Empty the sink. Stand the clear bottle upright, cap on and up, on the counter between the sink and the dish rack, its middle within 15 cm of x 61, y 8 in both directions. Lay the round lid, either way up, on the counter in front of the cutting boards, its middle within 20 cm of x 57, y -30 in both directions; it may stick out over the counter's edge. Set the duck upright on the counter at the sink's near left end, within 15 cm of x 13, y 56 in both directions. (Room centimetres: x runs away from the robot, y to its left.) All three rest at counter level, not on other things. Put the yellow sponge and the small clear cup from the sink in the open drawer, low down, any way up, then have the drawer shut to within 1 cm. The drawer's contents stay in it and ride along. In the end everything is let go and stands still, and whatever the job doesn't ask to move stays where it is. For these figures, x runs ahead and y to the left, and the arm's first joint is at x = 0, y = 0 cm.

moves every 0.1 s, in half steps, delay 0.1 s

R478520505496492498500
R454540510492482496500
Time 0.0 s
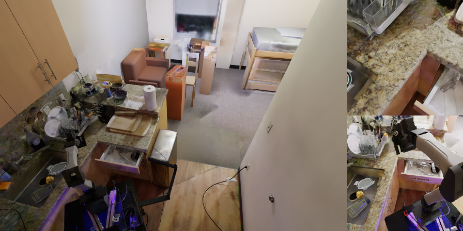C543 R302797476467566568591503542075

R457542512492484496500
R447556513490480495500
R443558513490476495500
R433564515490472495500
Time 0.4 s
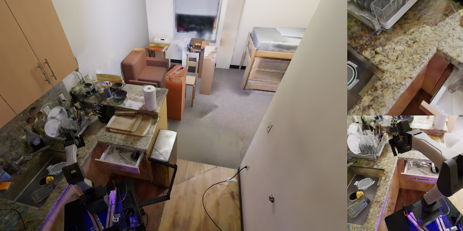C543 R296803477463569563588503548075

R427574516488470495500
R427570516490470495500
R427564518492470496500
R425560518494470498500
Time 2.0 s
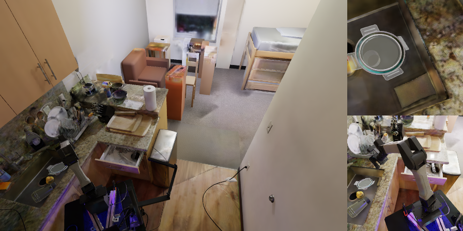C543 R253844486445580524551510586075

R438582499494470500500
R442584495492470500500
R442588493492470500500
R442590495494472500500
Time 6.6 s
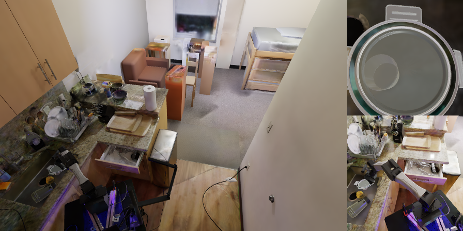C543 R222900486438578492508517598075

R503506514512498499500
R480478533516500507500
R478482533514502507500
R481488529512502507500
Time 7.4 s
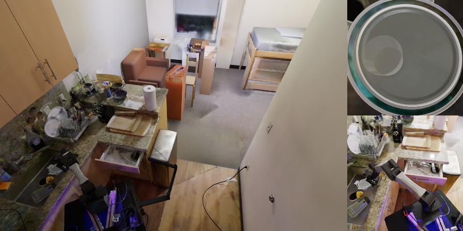C543 R225905484440579491506516599075

R491514518508502504500
R493510518508502502500
R491504516508502502500
R489496519508502504500
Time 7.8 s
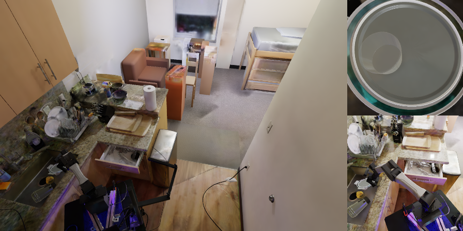C543 R225908484440579491506516599075

R489494521508502504500
R489494521508502504500
R489494519508502502500
R491494516508502502500
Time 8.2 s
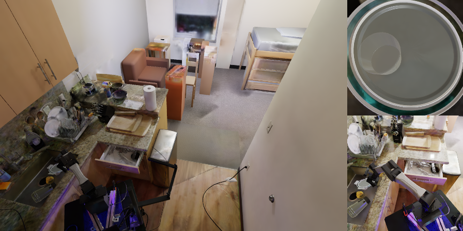C543 R225908485439579492506515599075

R495498512506502502500
R498502506
hold
R502502498
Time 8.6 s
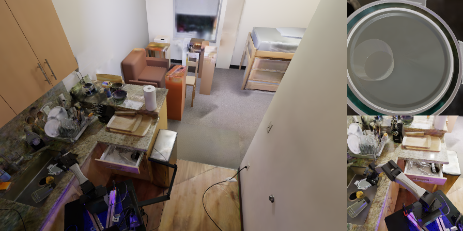C543 R223907487438579495507512599075

R502502498
R502504496
R502502496
R502502496
R504502498
R504502498
R502502498
R502502496
R502502496498500498460
R502502496498500498460
R502502498498500500460
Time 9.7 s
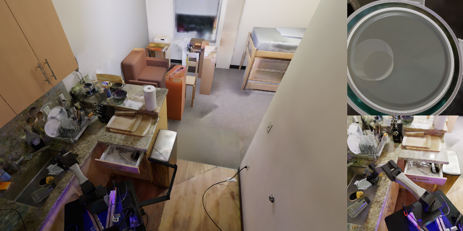C543 R224907487438579495507511599056

R502502498498500500460
R502502498498500500460
R502502496498500500460
R494484502502500502490
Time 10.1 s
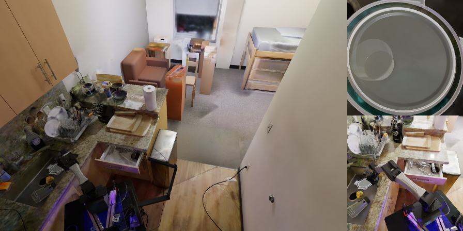C543 R224907487438579495507511599051

R489466511504498504490
R484432505506498506490
R480398499508496508490
R493356482510494509490
R495318474515494511490
R480334495519494517490
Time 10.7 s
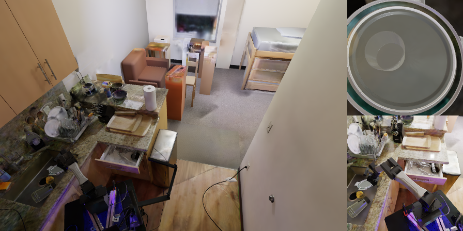C543 R228902481442581491507515599051

R485330511525498521490
R507336510527502521490
R548348500521508511490
R561350513523514511490
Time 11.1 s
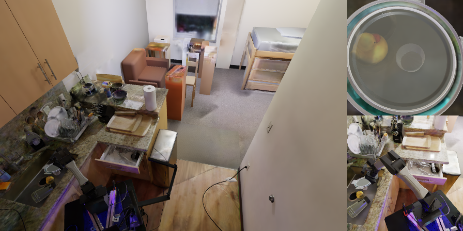C543 R232883474440580493505512599051

R566356547527524513490
R581366566527532513490
R580386576525534511490
R574404574522534509490
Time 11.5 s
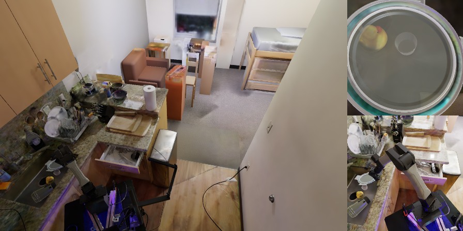C543 R246868475440580504514506599051

R565418567520530509490
R563426561518528507490
R565426561516530507490
R567424567518530507490
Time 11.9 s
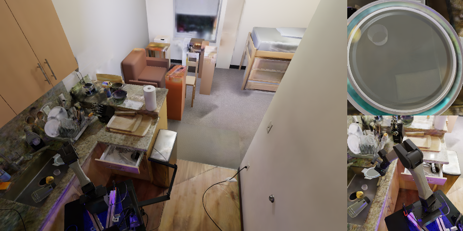C543 R258862482443580516529501596051

R570426569518532507490
R570428571518532507490
R570432571518532505490
R570440571518532503490
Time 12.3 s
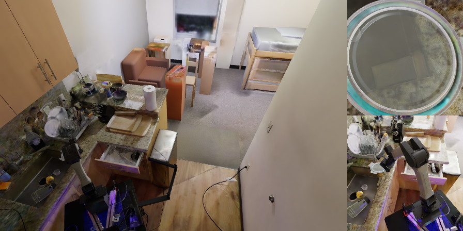C543 R271858490447580527543498590051

R570444573518532503490
R570446573518532501490
R570450575518534501490
R570450579518534501490
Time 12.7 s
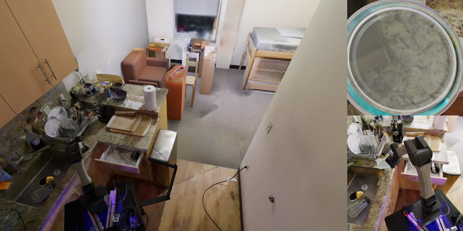C543 R283857498454581536556495583051

R568452585518534501490
R567454591518534501490
R565462595518534499490
R567476589514534497490
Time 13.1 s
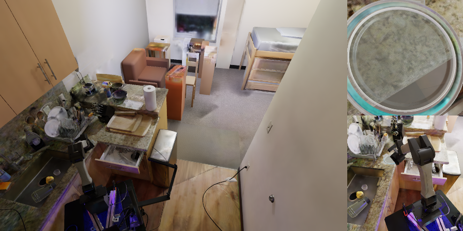C543 R294855508462580546569491572051

R568492581512534495490
R570496579510534495490
R572494580512534495490
R570494583514534495490
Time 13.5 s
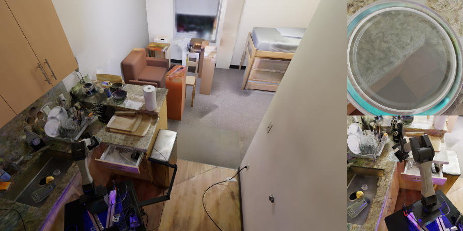C543 R305858517473581552578488561051

R570498583514534495490
R568504583514534495490
R556514573514530495490
R545518564516524497490
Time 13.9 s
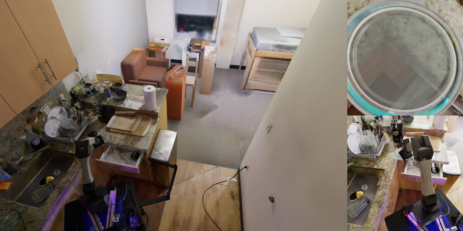C543 R315864526484582555586484548051

R535514554516520499490
R525506551516516499490
R521492553518514501490
R515484549518510501490
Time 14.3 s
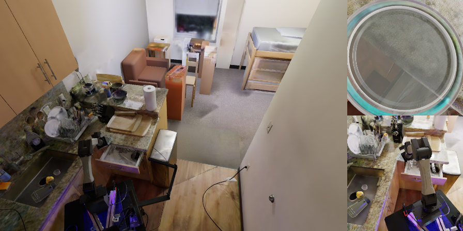C543 R320872529490583555589483542051

R512486541516508501490
R510488536514506501490
R510492532512506501490
R509492528512506501490
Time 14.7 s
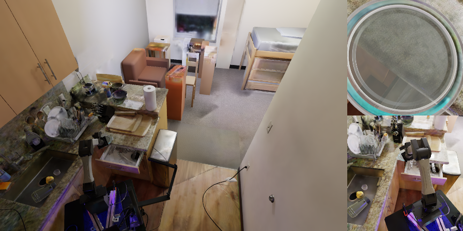C543 R320874531491581558590481540051

R511494525510506501490
R511498523510506499490
R511496519508506500490
R511492517506506502490
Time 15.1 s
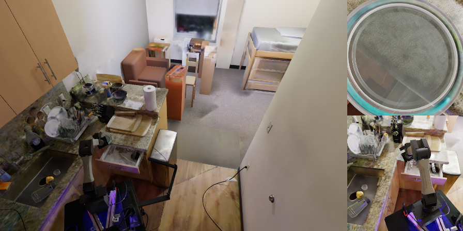C543 R320876532491580560590481539051

R511490515506506502490
R511490513506504502490
R511490513506504502490
R511490513506504502490
R509490514506504502490
R505490512
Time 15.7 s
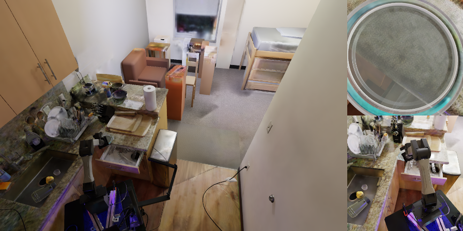C543 R321876533492579560590481538051

R499492510
R496492508
R496494504
R496494502
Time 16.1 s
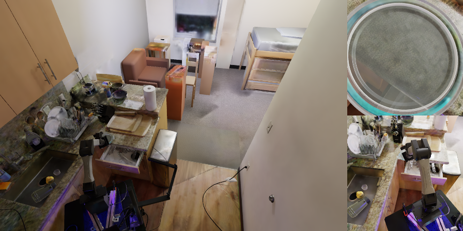C543 R322875534492578562591481537051

R498496502
R498496500
R498496500
R498496500
R498496500
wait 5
R500498500500500500525
R500498500500500500525
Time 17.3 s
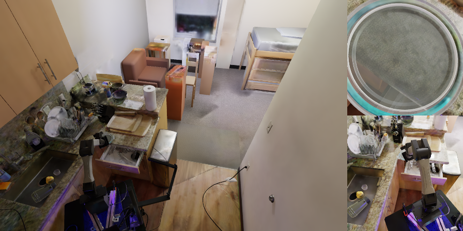C543 R322875534492578562591480536051

R500498500500500500524
hold
hold
hold
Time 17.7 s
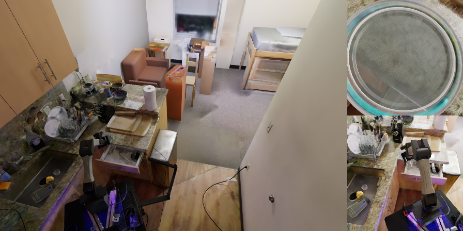C543 R322875534492578562591480536075

hold
R501482486
R503468474
R500446452
R495426440500498500500
R473430437500492502500
R449448439498486504500
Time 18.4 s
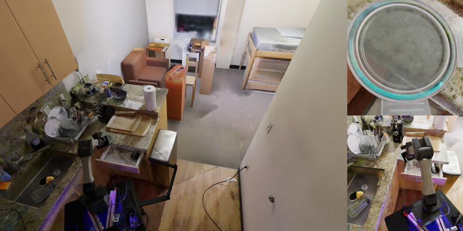C543 R322868528492578562591480537075

R433472435496482504500
R424494432492478504500
R423502434490478505500
R421498442492478506500
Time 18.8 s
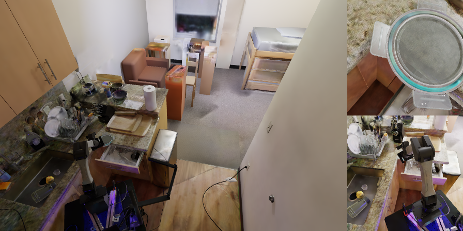C543 R312862519486577562587480545075

R417496446494478508500
R417496446497478510500
R415498448497476510500
R415500450497476510500
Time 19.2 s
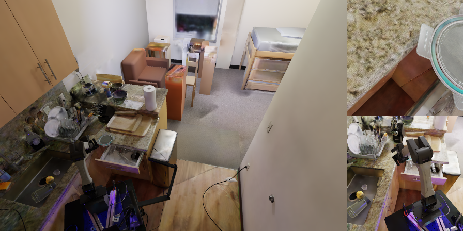C543 R299862512478578558582483555075

R414500454499476510500
R414498454499476512500
R414498454499476512500
R414498454499478512500
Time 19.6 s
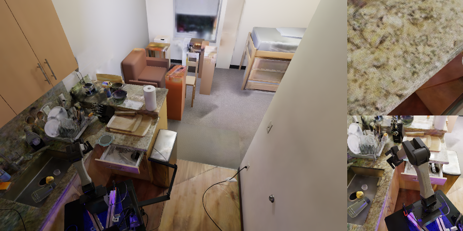C543 R286863505468578553574486565075

R414500456499478512500
R414506454499476510500
R415510452497476510500
R415516452497476510500
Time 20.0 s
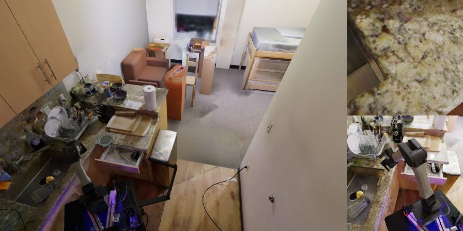C543 R272862499459576550567488574075

R417524452495476510500
R417532452494476508500
R417538452492478508500
R416538454494478508500
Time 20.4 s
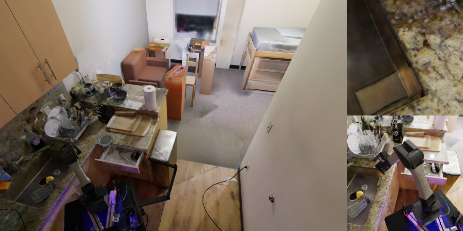C543 R259864491450575544557490581075

R414536456495476510500
R414534458497476512500
R416542460495478512500
R420548458495478510500
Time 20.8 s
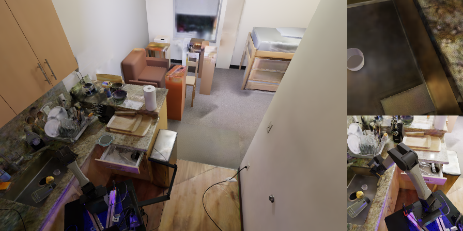C543 R247868484443573537548493588075

R422552456495478510500
R426558458493478510500
R428562460493480510500
R432564463495480510500
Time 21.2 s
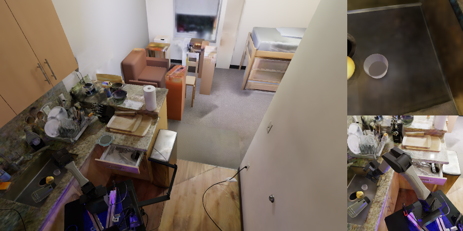C543 R235876478437572530538496592075

R453548472494486508500
R461548478494488508500
R463544488496490508500
R464546492496492508500
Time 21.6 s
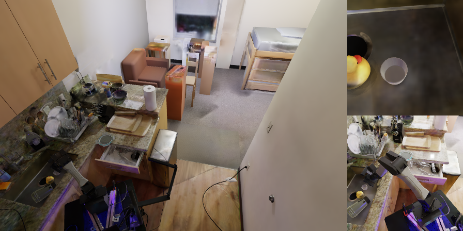C543 R228883473433570524532498595075

R471546489496492504500
R477542487494494504500
R481536489494494504500
R481532487494494504500
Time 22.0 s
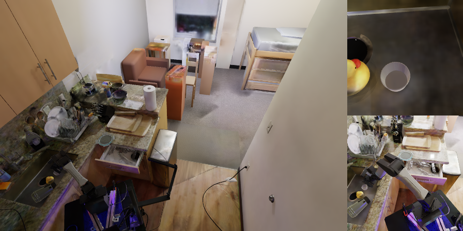C543 R224888474431569523530498595075

R485530487494494502500
R485528489496496502500
R485530489496496500500
R484532491496496500500
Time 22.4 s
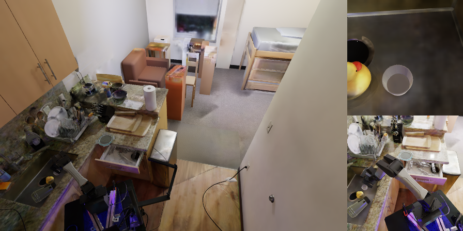C543 R222889474430568522529499596075

R488530493494496500500
R495528490494498498500
R501526488494498498500
R503524488494498498500
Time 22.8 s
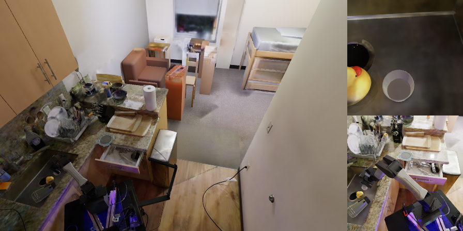C543 R220890475429567522529499596075

R503526488494498498500
R503526488494498498500
R503522488494498498500
R502512492
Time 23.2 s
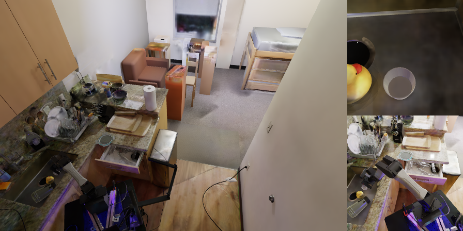C543 R221892474430568521529500596075

R498502496
R496496500
R498496500
hold
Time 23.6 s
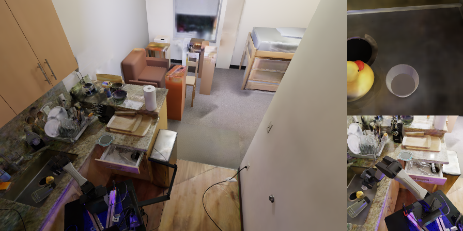C543 R220893473429568520528501596075

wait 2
R478518503500500494500
R454538506497498488500
R452544506497500486500
R460558500495500482500
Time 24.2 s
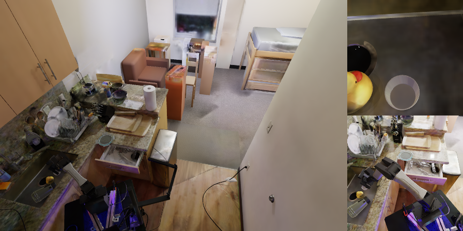C543 R213894475428567519526501596075

R478568497493504480500
R480574503493504480500
R492568502493506480500
R498558502495506482500
